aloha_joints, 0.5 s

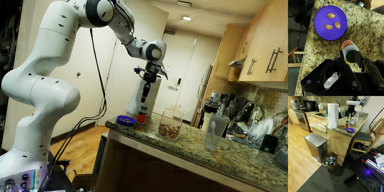R joints 39 8 -31 -104 5 109 49, 579 104 146, -3 0 -100, 70 72 -2, 32. Camera -205 -668 351, 70 69 -16, 71 -66 26
[0.686, 0.141, -0.549, -1.808, 0.095, 1.898, 0.862, 0.37]

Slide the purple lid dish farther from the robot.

[0.718, -0.106, -0.513, -2.142, -0.048, 2.046, 0.587, 0.10]
